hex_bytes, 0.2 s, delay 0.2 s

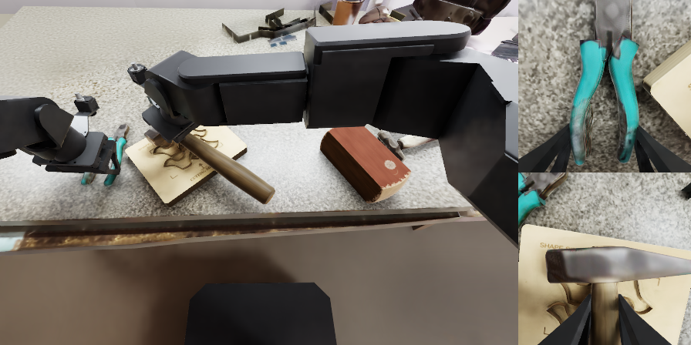R -159 378 313, -27 94 21, 62 0 79, 25. L -317 412 244, 0 99 11, 100 0 -3, 59. Base. Camera 431, 2 86 50, 100 -2 0

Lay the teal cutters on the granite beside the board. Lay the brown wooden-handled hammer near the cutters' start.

8277E27DE80B80E7FA97F81280A7FE80080D7FF496800800800
